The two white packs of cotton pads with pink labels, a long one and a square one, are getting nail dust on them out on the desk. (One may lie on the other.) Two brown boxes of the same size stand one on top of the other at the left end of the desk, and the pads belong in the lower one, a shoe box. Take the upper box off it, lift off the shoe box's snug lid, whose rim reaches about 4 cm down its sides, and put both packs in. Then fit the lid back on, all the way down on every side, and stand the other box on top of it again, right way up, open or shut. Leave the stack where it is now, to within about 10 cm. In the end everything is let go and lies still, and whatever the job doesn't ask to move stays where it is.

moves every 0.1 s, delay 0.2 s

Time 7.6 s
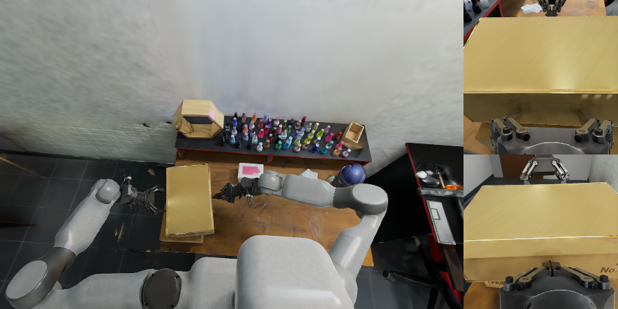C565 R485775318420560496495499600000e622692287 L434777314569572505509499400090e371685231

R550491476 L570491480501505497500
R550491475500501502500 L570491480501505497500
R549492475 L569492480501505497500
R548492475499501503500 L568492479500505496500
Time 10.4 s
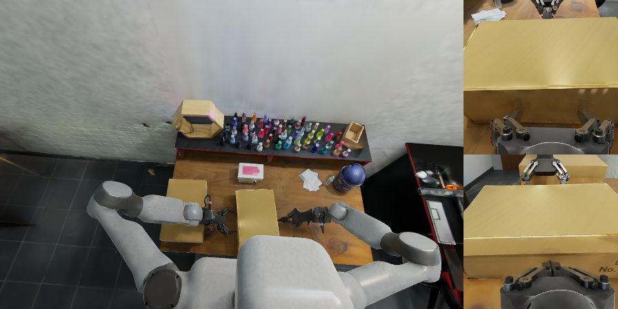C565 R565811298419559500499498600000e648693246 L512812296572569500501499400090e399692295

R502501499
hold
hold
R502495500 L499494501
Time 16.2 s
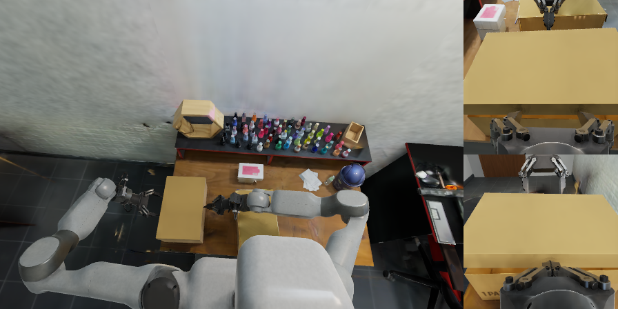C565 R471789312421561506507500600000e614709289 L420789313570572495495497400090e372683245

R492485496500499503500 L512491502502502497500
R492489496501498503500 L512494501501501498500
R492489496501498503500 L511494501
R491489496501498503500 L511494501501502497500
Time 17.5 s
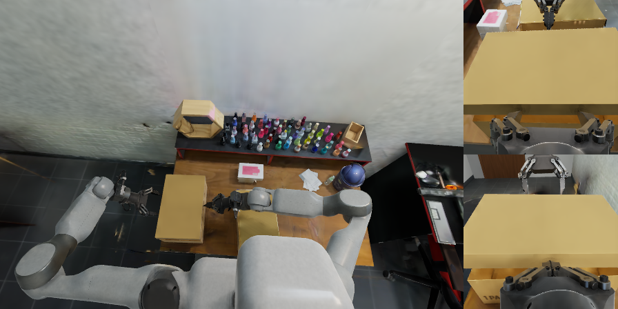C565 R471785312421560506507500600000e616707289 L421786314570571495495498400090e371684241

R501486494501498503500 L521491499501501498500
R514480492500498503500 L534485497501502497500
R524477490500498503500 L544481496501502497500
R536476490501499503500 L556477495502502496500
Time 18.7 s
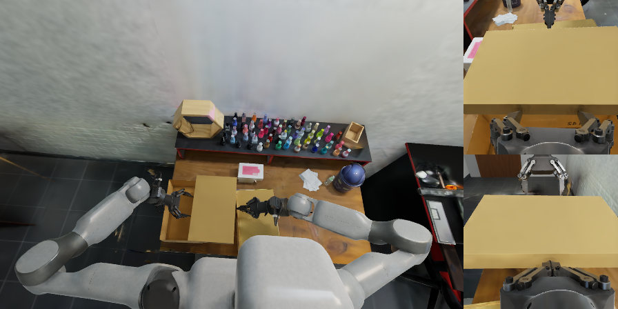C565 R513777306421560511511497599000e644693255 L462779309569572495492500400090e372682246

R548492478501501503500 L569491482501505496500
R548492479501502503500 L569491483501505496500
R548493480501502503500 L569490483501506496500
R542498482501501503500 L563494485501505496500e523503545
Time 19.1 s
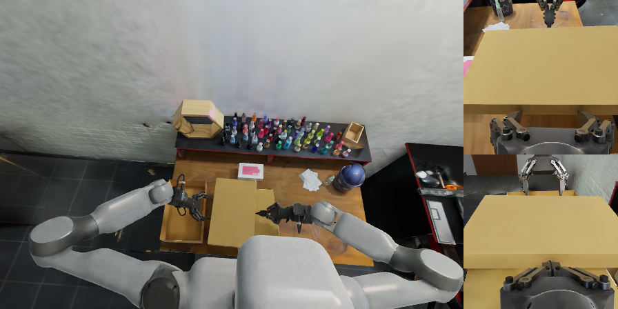C565 R536777300421560514515496599000e651688231 L485779305569572493488501401090e377677263

R536503485501501502500 L557499485501504496500e524508540
R525511487 L546506487500503496500
R517516489 L538511488500503496500
R508518491500498503500 L529514490500503497500
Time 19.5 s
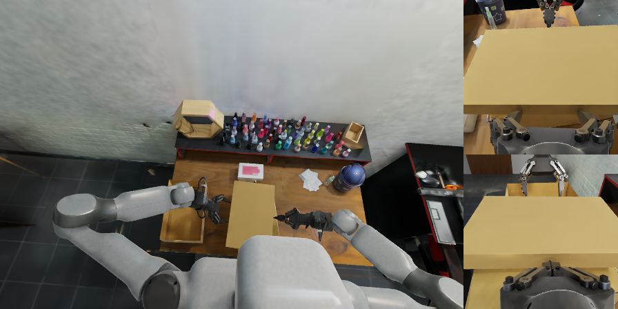C565 R554779296422560518518494598000e651685214 L503781302569572492485503401090e385677279

R504519493500498503500 L525514492500503497500
R498515495 L519510493499502497500
R495511495 L516507494499502496500
R491505496 L512503495500502496500
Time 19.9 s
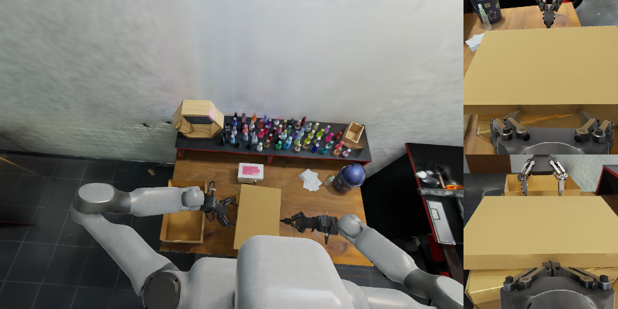C565 R563788293422559519519495598000e651684215 L512789301569572491484503401090e393681289

R490503497 L510500495500502497500
R492501497500498502500 L506499496500501497500
R495500496 L504499496500501497500
R499499496 L499499497
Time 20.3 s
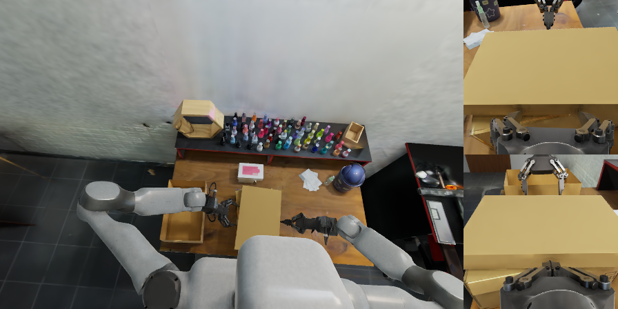C565 R564793293422560518519495598000e652685218 L514794301569572491484503401090e395684291

R504500496 L494500499
R508500497 L490500501
R511501497 L488501503
R508501497 L493500503
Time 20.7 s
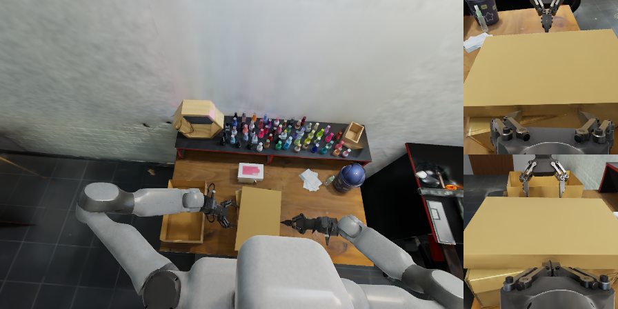C565 R564793292420558517517495598000e652685218 L514794300571570490483503402090e394685290

R504501499 L497500502
L499499502
L499499502
hold
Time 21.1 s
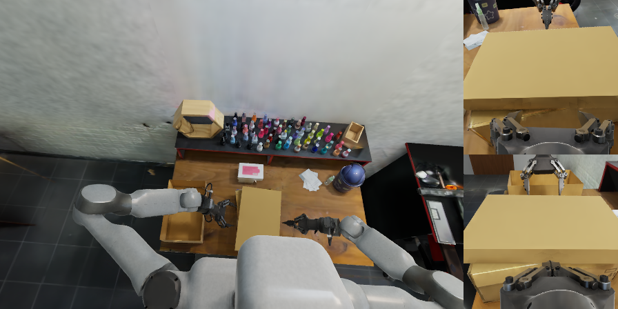C565 R567793292420558517517495598000e652685218 L511794300571570490483503402090e393684289

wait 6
R501494499 L498491503
R502489499 L496483506
R503476502499500501500 L497469516500499501500
R504467503498500501500 L498460523
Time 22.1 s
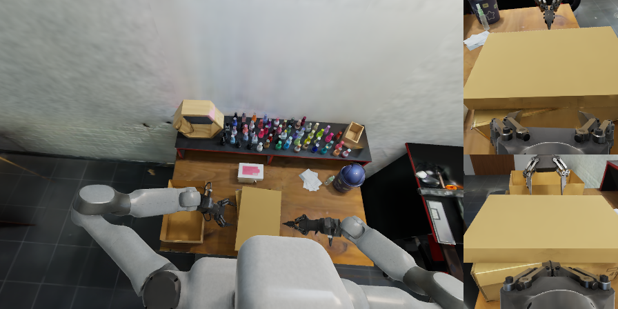C565 R567792291420558516517496598000e651685216 L510792301571570490483503402090e392683288

R504471505 L510469537501499504500
R503479505500500500500 L519486546501498507500
R501489503 L527495552501498509500
R500495504 L528499555501498510500
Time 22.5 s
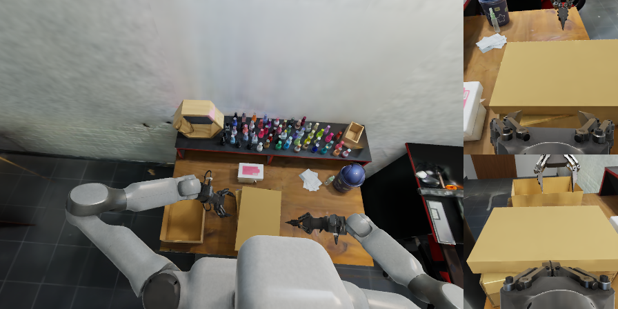C565 R569783290420558514517499599000e651683210 L511781312568573490484501401090e394677289

R499498501 L530499556501498509500
R499498501 L529499557501497509500e549500532
R499499501 L529500557501497510500e552501529
R499499501 L531500556501497509500
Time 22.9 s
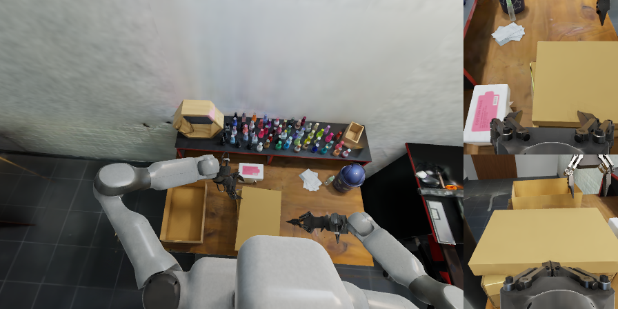C565 R569781291420558514517500599000e651683209 L521780329559581492486500401090e410673303

L529505552501497508500
L524511547500497507500
L520522536500497505500
L517531530501498503500
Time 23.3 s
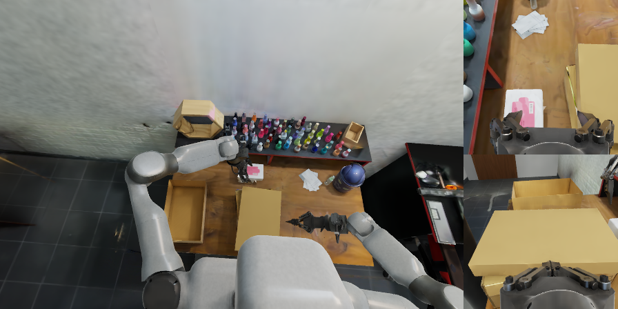C565 R569781291420558514517499599000e651683209 L532781350548588494489499401090e432674313

L512536518
L510534513
L506524508
L504516504
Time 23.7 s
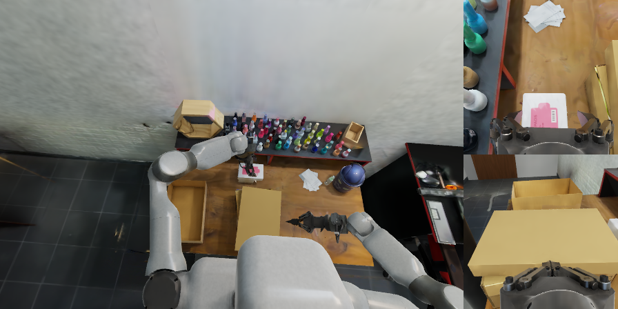C565 R569781291420558514517499599000e651683209 L539791362544590495491499400090e448681317

L503507502
L502504499
L502501498
L502501498
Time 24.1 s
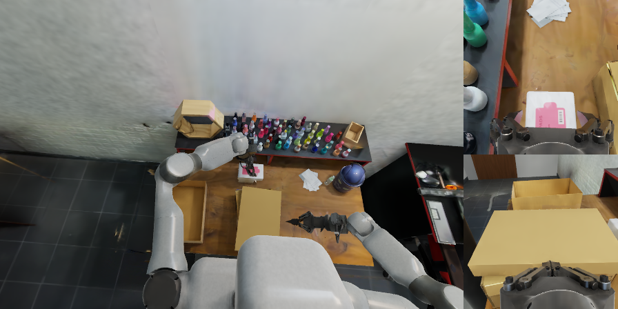C565 R569781291420558514517499599000e651683209 L541798365543590496492499400090e452686318

L502501498
L501501498
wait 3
L501502499
L501503499
L501507500
L501509501
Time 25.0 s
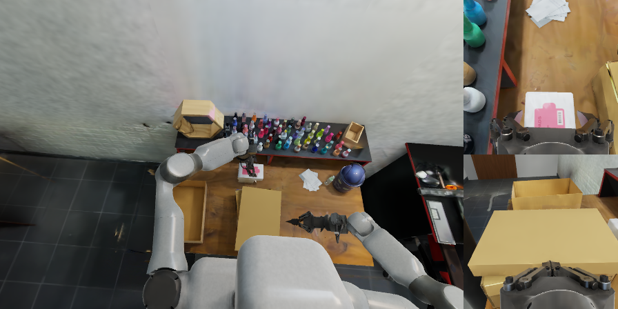C565 R569781291420558514517499599000e651683209 L541798364543590495491499400090e452687318

L501512501
L502512501
L503512502
L504512502
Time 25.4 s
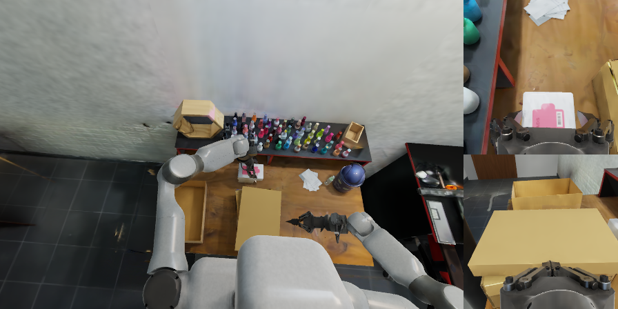C565 R569781291420558514517499599000e651683209 L542802364544590495491499400090e453689318

L505511501
L504512501
L502508501
L500503502
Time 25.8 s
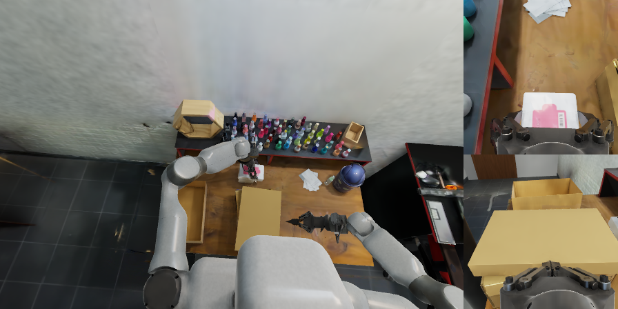C565 R569781291420558514517499599000e651683209 L544807364544590495491499400090e456692317

L499500502500499500480
L500500502500499500480
L500500502500499500484
L500500501500499500487
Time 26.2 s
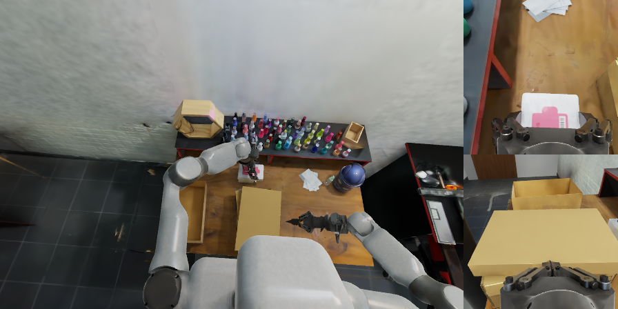C565 R569781291420558514517499599000e651683209 L544808364543590495491499400086e457694317

L500500501500500500487
L500500500500500500487
L500499500
L500497500
L499487498
L498478497
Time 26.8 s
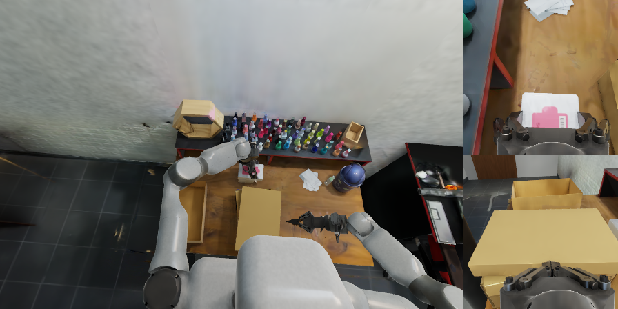C565 R569781291420558514517499599000e651683209 L544808364543590496492499400084e457693317

L496467496
L494461493e477478500
L496468493e481483499
L499478494
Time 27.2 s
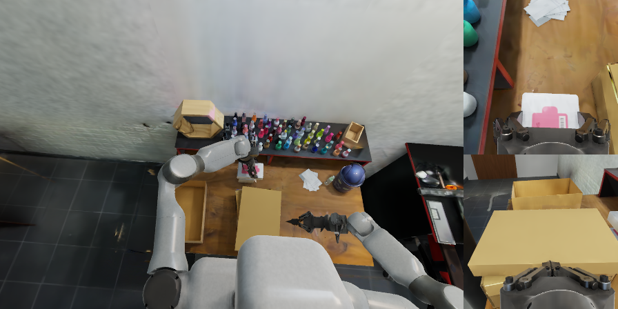C565 R569781291420558514517499599000e651683209 L542799363543590496492499400084e453688318

L500490496
L500495500
L500498500
hold
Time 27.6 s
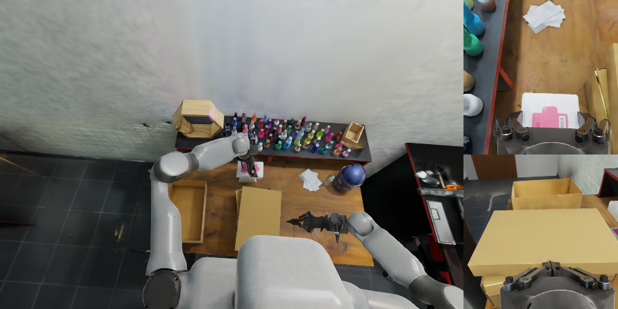C565 R569781291420558514517499599000e651683209 L542792361543590496492499400083e448684317

hold
L500498501
hold
hold
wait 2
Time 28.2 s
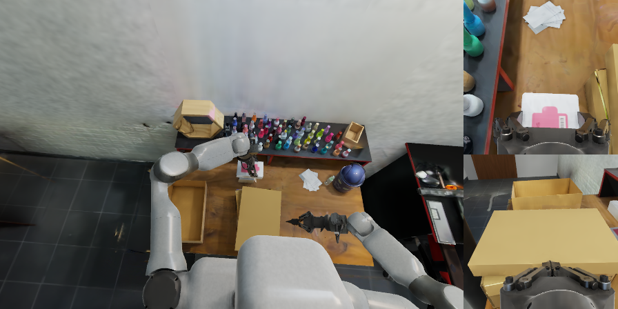C565 R569781291420558514517499599000e651683209 L542792361543590496492499400083e448683317

L494498499
L488496498
L474491496
L463487493
L451485491
L447484487
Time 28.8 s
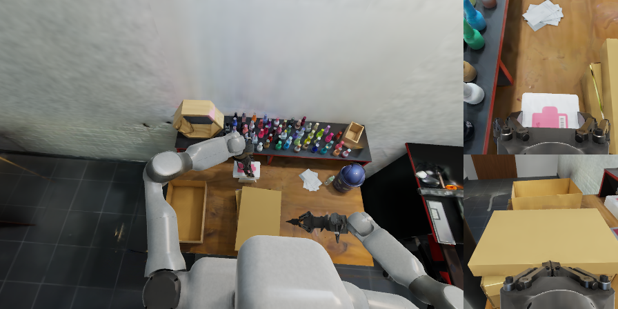C565 R569781291420558514517499599000e651683209 L537790360544590495492499400083e443681317

L446488481500500500490
L447492478
L448499473
L448502472500500501490
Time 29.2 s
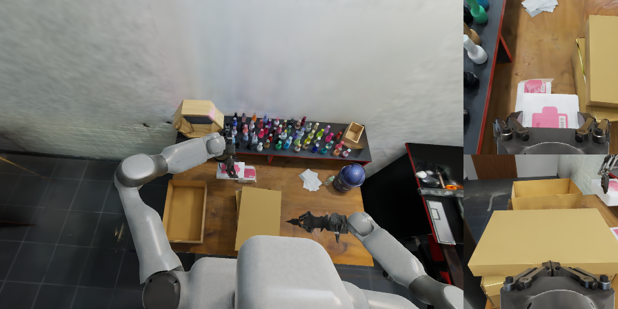C565 R569781291420558514517499599000e651683209 L513783355544590496493499400083e422674309

L448503471e460490471
L449503471
L448503472499500500490
L449504471
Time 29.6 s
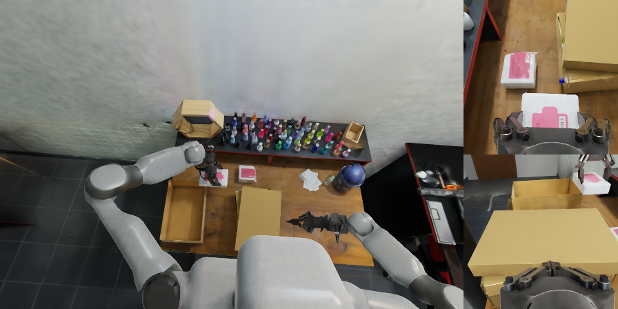C565 R569781291420558514517499599000e651683209 L491783346543590497494500400083e404670298

L450505473500499500490
L451506473
L461514477
L470521482
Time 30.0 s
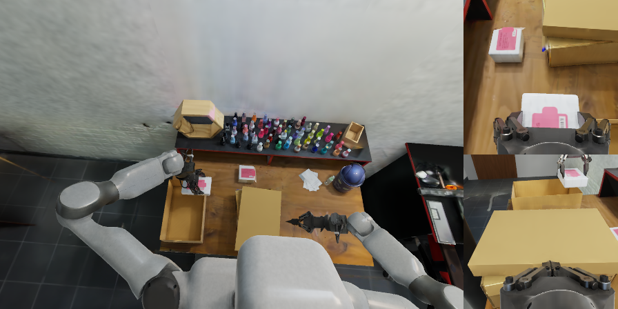C565 R569781291420558514517499599000e651683209 L472784337543590497495499400083e391669284

L482533487
L490543490
L497551494
L501555497e513525522
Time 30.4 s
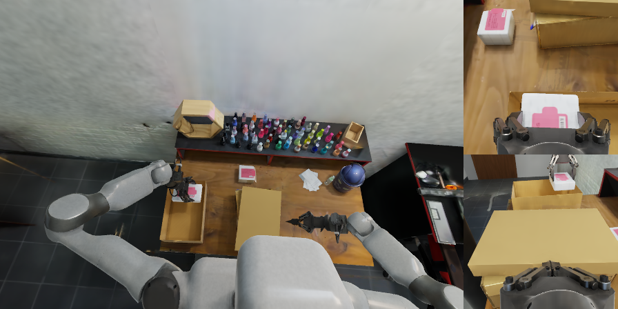C565 R569781291420558514517499599000e651683209 L460792330544590498495500400083e384672276

L502549498e513525520
L501541499
L501528501
L500520500
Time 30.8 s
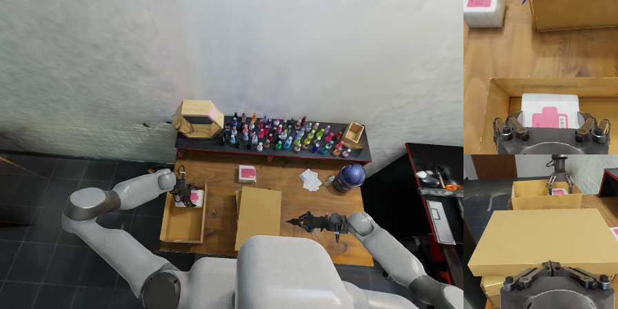C565 R569781291420558514517499599000e651683209 L460812328543590497495499400083e388681283

L500511501500500500505
L499505500
L501502500500500500514
L502501500500500500507
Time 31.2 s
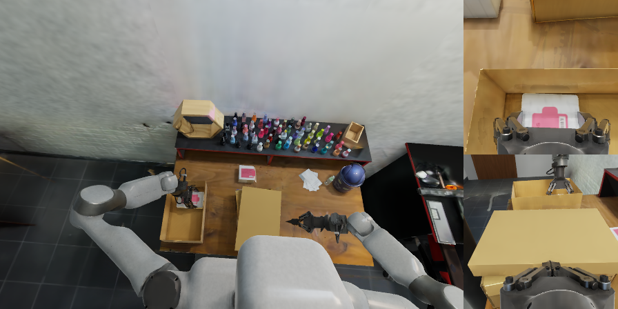C565 R569781291420558514517499599000e651683209 L461820328543590497495499400084e391685287

L506499500500500500505
L510497499
L513495499
L512494499
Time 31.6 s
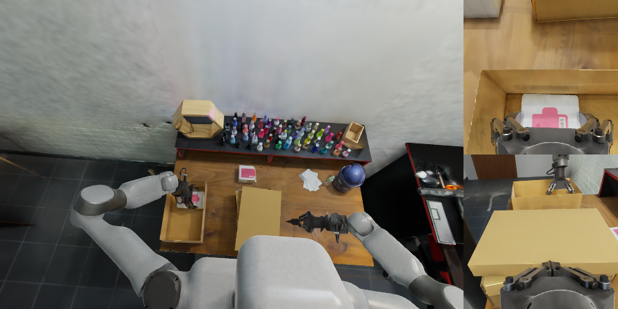C565 R569781291420558514517499599000e651683209 L461820328543590497496499400089e391685287

L509490500
L507486500
L504486500
L501489499
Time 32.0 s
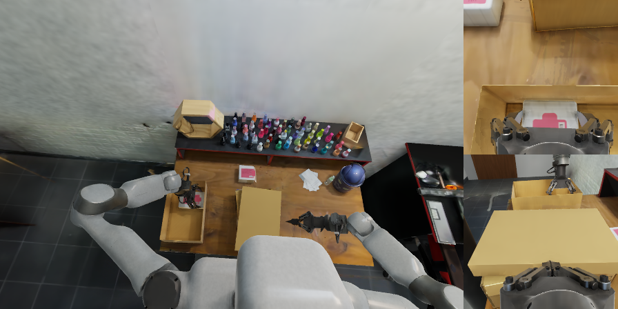C565 R569781291420558514517499599000e651683209 L465816328543590497495499400089e392684287

L500494499
hold
hold
hold
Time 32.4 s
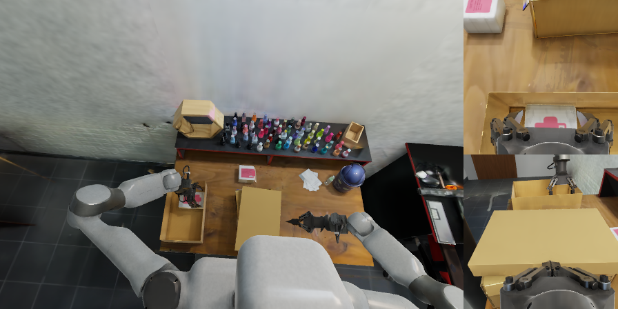C565 R569781291420558514517499599000e651683209 L466813328543590497495499400089e391682286

hold
L500496499
L500491499
L496476500
L491465500
L485453503
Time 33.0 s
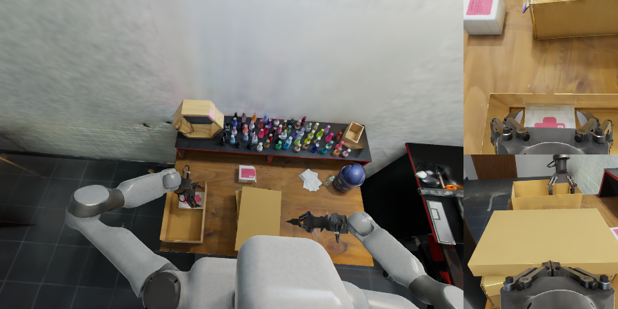C565 R569781291420558514517499599000e651683209 L465810328543590497495498400089e389680284

L482448503
L492453508
L505462511
L526475517
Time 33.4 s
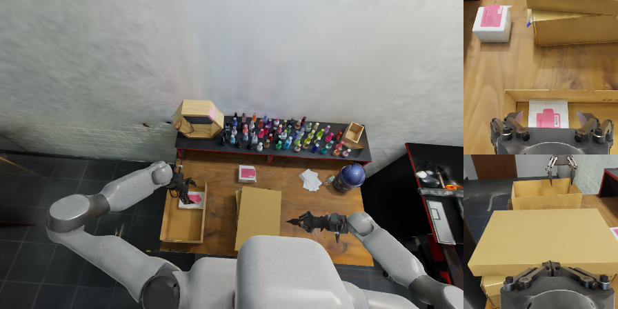C565 R569781291420558514517499599000e651683209 L459792329543590496495498400089e384674276

L541485523501502500500
L551494526
L553499527500502500500e534504543
L555501528e538507542
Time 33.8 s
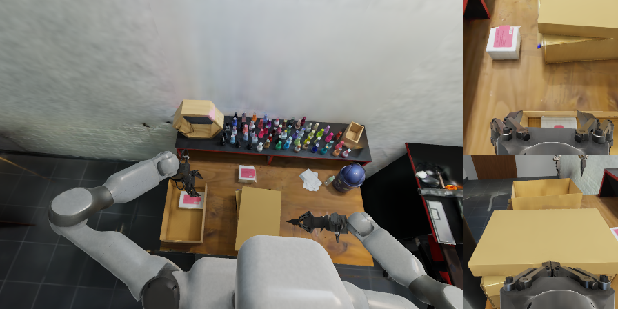C565 R569781291420558514517499599000e651683209 L468782334543590496494499400089e387670280

L555500529
L555500529501501500500
L555500529
L552504528500501500500
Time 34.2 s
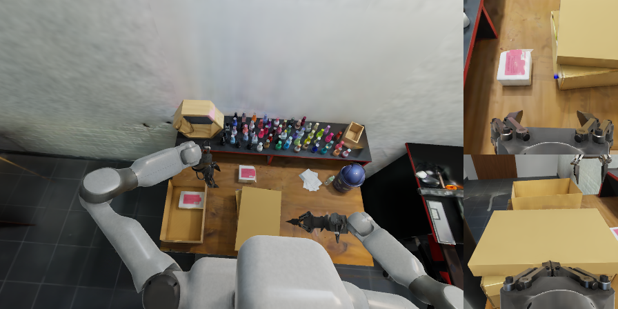C565 R569781291420558514517499599000e651683209 L493782346543590495492498400089e404672298

L547508527
L537518524500501500500
L531525521
L521535517
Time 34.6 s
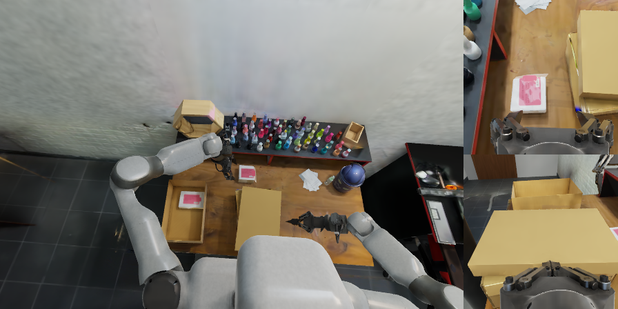C565 R569781291420558514517499599000e651683209 L514784355543590494490499401089e422675310

L516540515
L509540512
L506537510
L503526508
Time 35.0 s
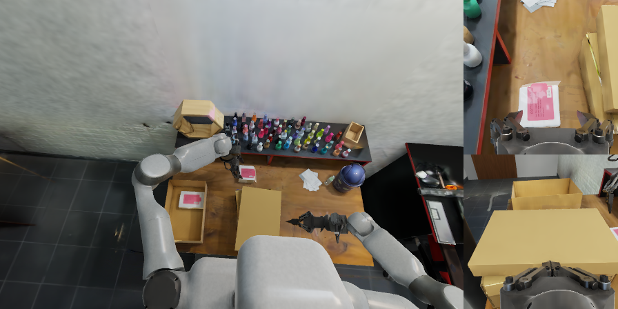C565 R569781291420558514517499599000e651683209 L522797361543590494489498401089e434684315

L502518506
L502508504
L501504501
hold
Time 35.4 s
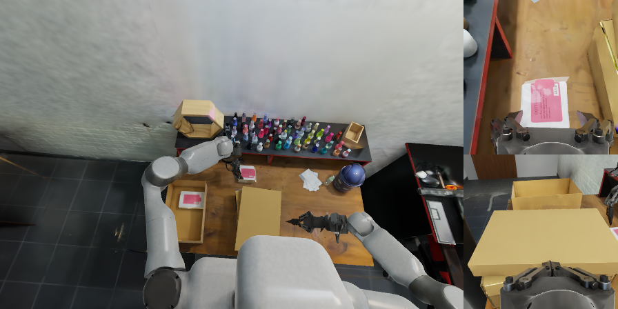C565 R569781291420558514517499599000e651683209 L524806364543590494490498401089e440691316

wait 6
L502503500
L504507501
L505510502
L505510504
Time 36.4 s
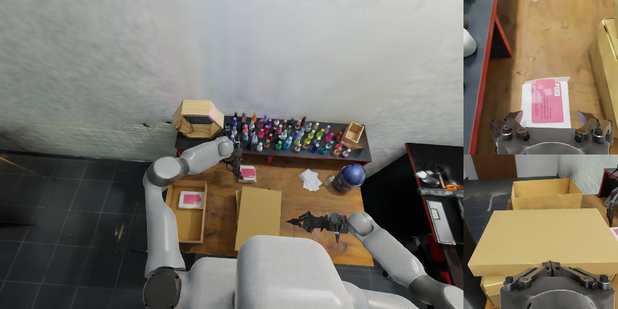C565 R569781291420558514517499599000e651683209 L524807364543590494490499401089e441692316

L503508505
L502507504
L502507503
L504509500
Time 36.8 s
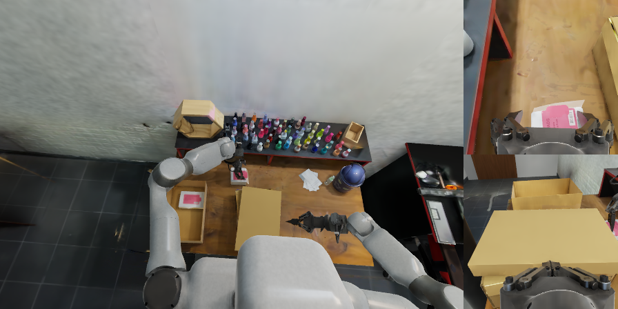C565 R569781291420558514517499599000e651683209 L526811365543590494490499401089e444695316

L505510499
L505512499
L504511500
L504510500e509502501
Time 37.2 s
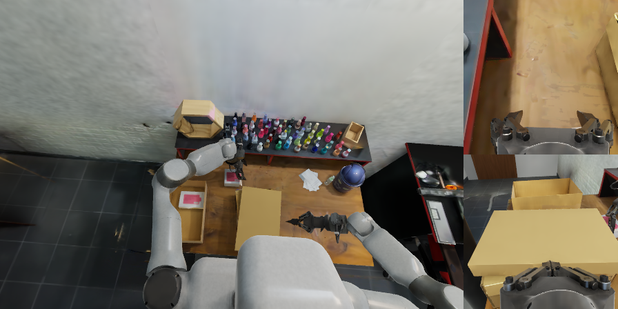C565 R569781291420558514517499599000e651683209 L528814365543590494490498401089e447697316

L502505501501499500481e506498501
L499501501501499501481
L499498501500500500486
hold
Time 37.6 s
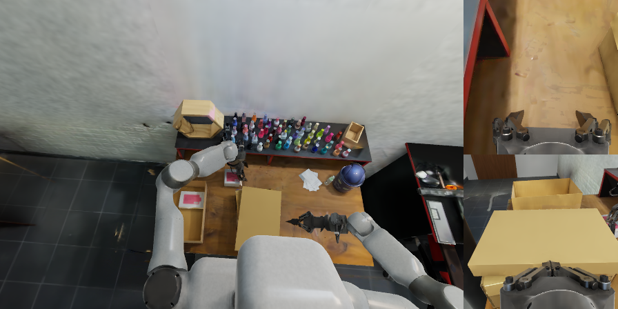C565 R569781291420558514517499599000e651683209 L530818365543590495490499400080e450699316

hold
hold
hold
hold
